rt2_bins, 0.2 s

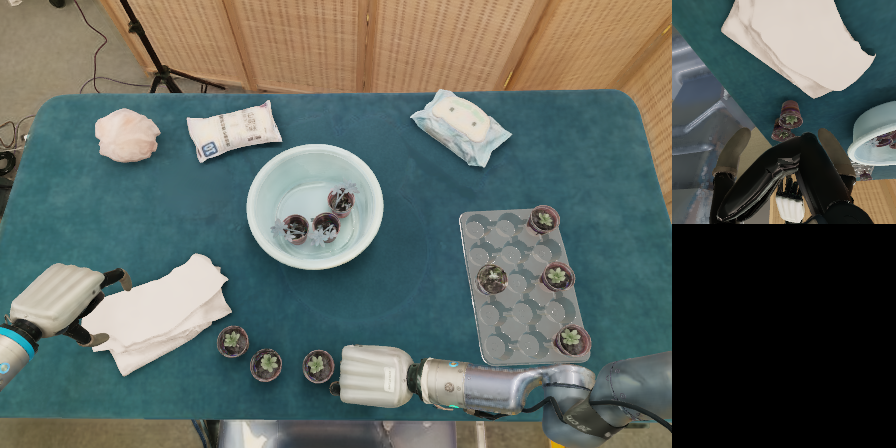R 233 -62 92, -26 2 -97, 10 100 0, 51, tips -20 91 124, -36 133 144, -29 81 87, -42 78 75, -55 82 61. L 359 327 177, -18 -49 -85, 94 -33 0, 69, tips 33 80 127, 49 138 137, 46 76 89, 53 76 66, 69 76 56. Camera 209 -26 859, 37 0 -93, -6 -100 -2

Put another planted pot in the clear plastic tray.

0 143 108 140 127 127 109 160 128 128 128 128 128 128 128 128 128 128 128 128 128 128 128 128 128 128 128 128 128 57 128 128 128 128 128 128 128 128 128 128 128 128 128 128 128
